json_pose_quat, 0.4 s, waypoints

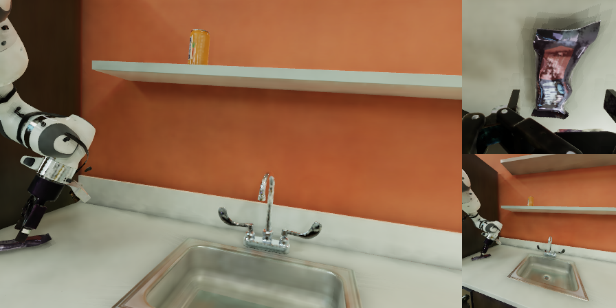R 493 358 32, -37 26 -89, -60 -80 2, 84. Camera -79 -378 402, 95 28 -15, 30 -95 7
{"arm": {"position": [0.493, 0.358, 0.032], "rotation": [0.067, -0.920, 0.312, 0.226], "gripper": 0.084}}

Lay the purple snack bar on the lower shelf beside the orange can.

{"arm": {"position": [0.492, 0.366, 0.009], "rotation": [0.077, -0.915, 0.331, 0.218]}}
